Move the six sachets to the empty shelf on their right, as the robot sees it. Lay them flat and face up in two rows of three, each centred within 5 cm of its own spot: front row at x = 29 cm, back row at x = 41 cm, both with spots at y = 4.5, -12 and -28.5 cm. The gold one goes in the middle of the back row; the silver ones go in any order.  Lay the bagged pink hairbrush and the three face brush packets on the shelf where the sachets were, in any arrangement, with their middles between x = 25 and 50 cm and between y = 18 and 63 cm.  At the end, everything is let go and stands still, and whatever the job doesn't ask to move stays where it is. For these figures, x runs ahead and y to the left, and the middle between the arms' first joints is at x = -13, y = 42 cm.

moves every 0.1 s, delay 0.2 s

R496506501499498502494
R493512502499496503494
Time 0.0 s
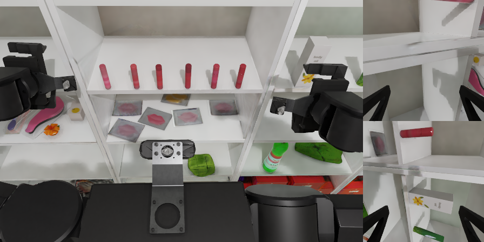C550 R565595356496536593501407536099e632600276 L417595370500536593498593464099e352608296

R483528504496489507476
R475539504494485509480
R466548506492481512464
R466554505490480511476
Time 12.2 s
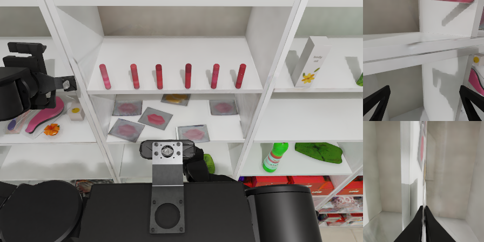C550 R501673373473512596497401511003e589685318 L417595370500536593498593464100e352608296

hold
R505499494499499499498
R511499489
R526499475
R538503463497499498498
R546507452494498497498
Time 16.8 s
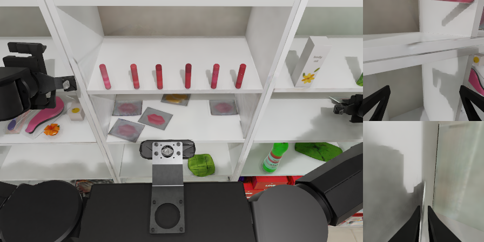C550 R654672419492553584497415553011e617596336 L417595370500536593498593464100e352608296

R501498484496499498500
R499499485
R503506482
R503506488
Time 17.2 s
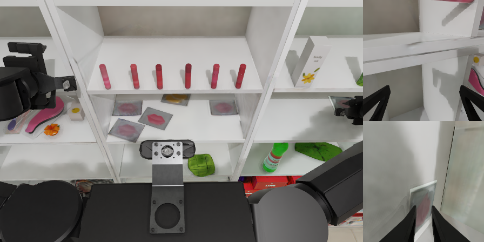C550 R654673415492562578494421561021e617593335 L417595370500536593498593464100e352608296

R501503496
R501502499
R501502498
R501502498
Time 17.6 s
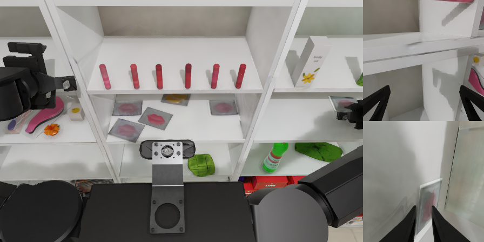C550 R655674412492563578495422562021e618592332 L417595370500536593498593464100e352608296

R501502498
R501502499
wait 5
R500497497
R500495494
R491491486501502503500
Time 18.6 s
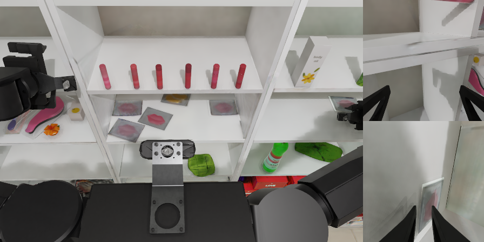C550 R655674411493563577495423563021e618592331 L417595370500536593498593464100e352608296

R485491476501505505500
R471498468501506510495
R459503467501507512495
R451505468502506513493
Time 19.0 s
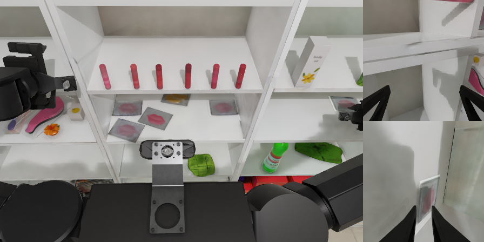C550 R653670406496562578498422562021e621587323 L417595370500536593498593464100e352608296

R448504469502506514500
R447505467502507514494
R445504466502507514500
R440505465500506514500
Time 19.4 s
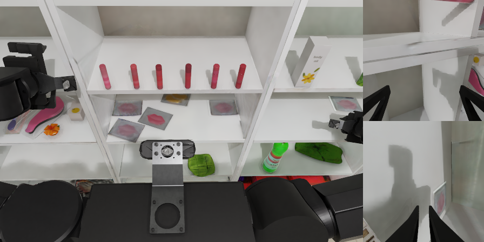C550 R639670394498559581517421559013e625583307 L417595370500536593498593464100e352608296

R439502467500506513500
R435499471502506514500e500496489
R432501472502506516500e504506489
R428501477503506518500
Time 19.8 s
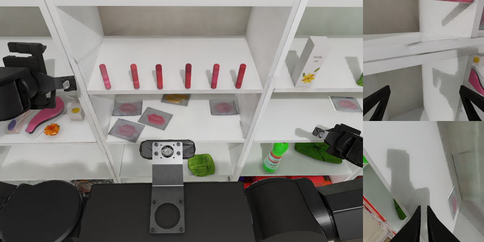C550 R621670381500556583537423552009e625579302 L417595370500536593498593464100e352608296

R425504479502506518500
R423504484503506519492
R423501488504504519492
R427501492504504519500
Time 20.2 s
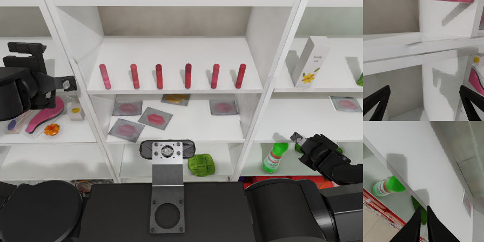C550 R598671372501553585557430543005e628586299 L417595370500536593498593464100e352608296

R432497497505504518500
R436498500504505518500
R438497505505505517500
R440491515507505517500
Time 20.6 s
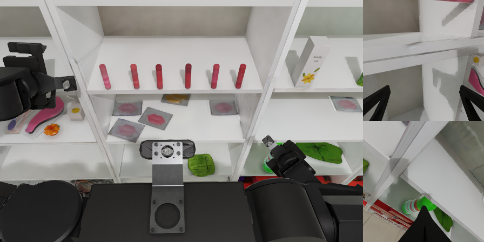C550 R573673368498551586573442536000e632615297 L417595370500536593498593464100e352608296

R441494518505506518500
R444495527505507517500
R445499534503507516500
R456500548502509513500
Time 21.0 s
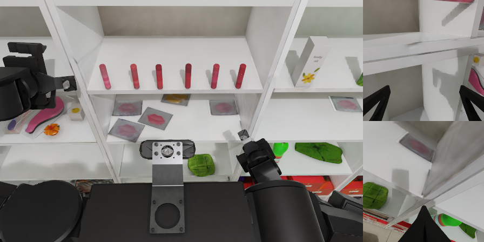C550 R550671372497545589587457525000e621655301 L417595370500536593498593464100e352608296

R462501555501509512500
R472501562501510510500e442532543
R478503564499510510500e446523539
R493505564496511511500
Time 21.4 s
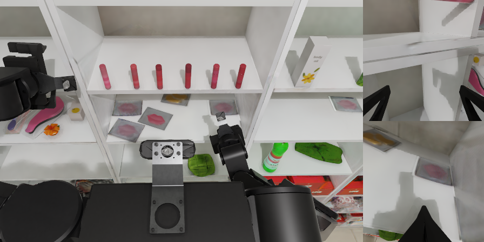C550 R532670389498543590595474515000e597679318 L417595370500536593498593464100e352608296

R503504564495510509500
R514504556495509507500
R517505548494507506500
R514504532495505504500
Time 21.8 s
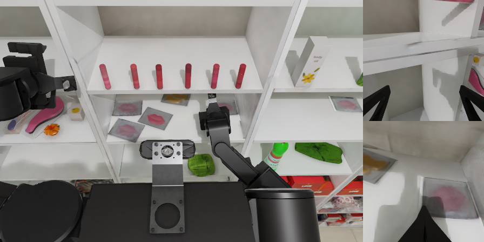C550 R526673411501549587599487506000e582683330 L417595370500536593498593464100e352608296

R510500522498504503500
R502499511499502502500
R500498505
R500496503
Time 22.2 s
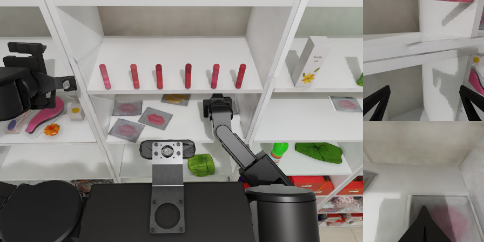C550 R531675422503554584600492501000e580680336 L417595370500536593498593464100e352608296

R500496503
R500496503
R500496503
R500497503
R500499502
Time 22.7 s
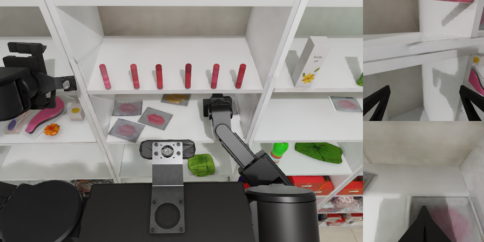C550 R531675422504555584600492501000e580680336 L417595370500536593498593464100e352608296

hold
hold
hold
R500501500
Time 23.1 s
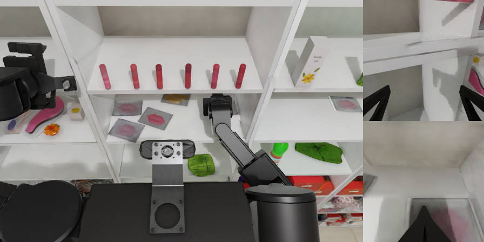C550 R531674423504555584600492501000e580680337 L417595370500536593498593464100e352608296

R500503500
R501508501
R502513500
R502519499
R502522498
R502523496
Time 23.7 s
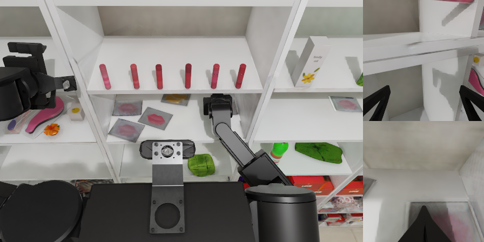C550 R531674425504552585600492500000e579680336 L417595370500536593498593464100e352608296

R501518495
R501514495
R501514495
R500514495
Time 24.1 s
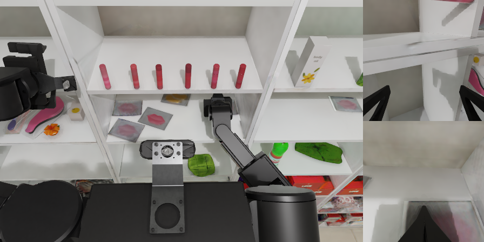C550 R531677425504552585600492500000e580681335 L417595370500536593498593464100e352608296

R500514495
R498513495
R495513495
R488512495
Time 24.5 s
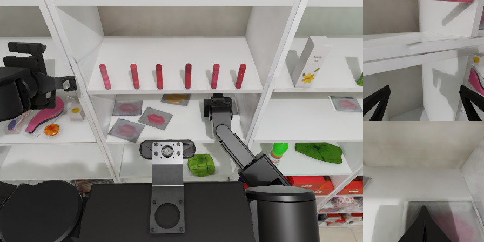C550 R531677425504551586600493500000e579681335 L417595370500536593498593464100e352608296

R480512495
R474512489497497500500
R473511483498495499500
R478511474498493498500
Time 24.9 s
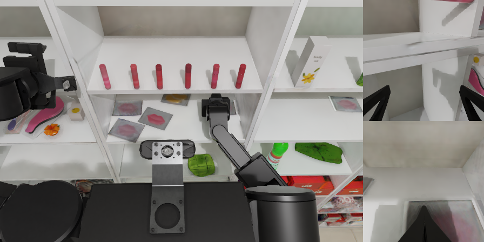C550 R529677425505551586600494498000e577683335 L417595370500536593498593464100e352608296

R480512468498492498500
R485511464499491497500
R489511462499491496500
R491511459498492496500
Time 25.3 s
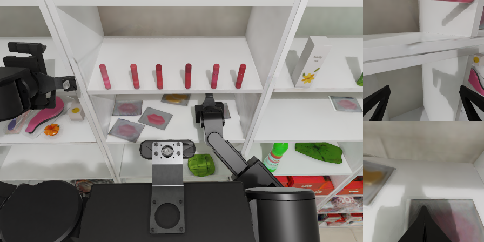C550 R522677417499550587600493505000e576685333 L417595370500536593498593464100e352608296

R488511458498491496500
R486511457499490496500
R487512456499490496500
R488512456498490496500
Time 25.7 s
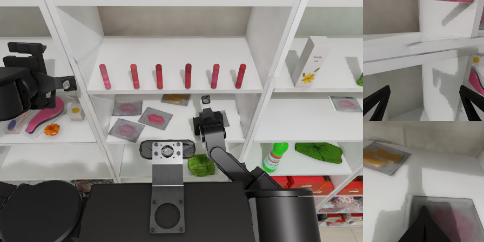C550 R519677404493548587598489514000e580687326 L417595370500536593498593464100e352608296

R488512456498490496500
R489512460498492496500
R490512463498492497500
R492512473497494497500
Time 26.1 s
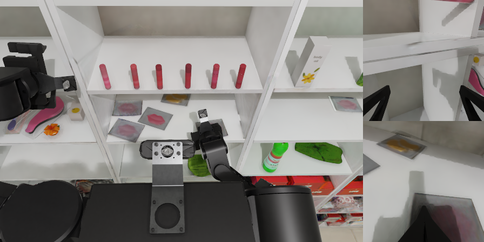C550 R516677391486546588596485523000e584688319 L417595370500536593498593464100e352608296

R495512480497496497500
R497512487497497498500
R497512490496497498500
R498512491496498498500
